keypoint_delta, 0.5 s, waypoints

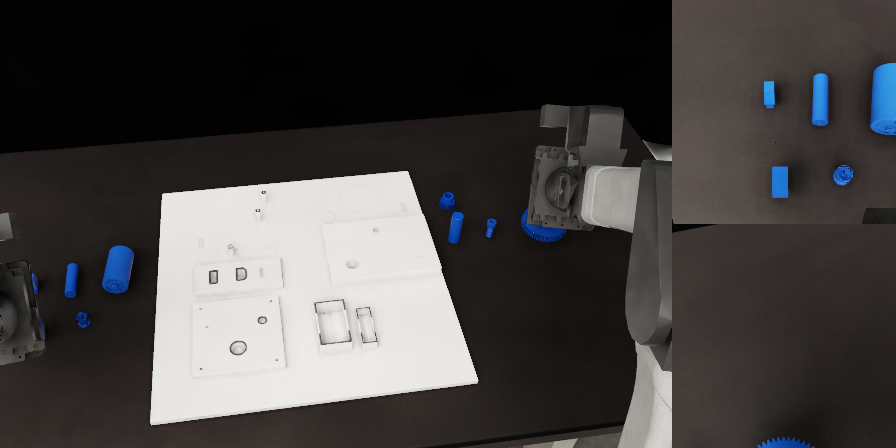R 295 652 656, 9 64 76, 99 1 -12, 30. L -353 638 435, -19 70 69, 97 0 26, 29. Camera 706, 0 71 70, 100 0 0

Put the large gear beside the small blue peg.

R501522498528507491468506499 L500500500504500501496500499
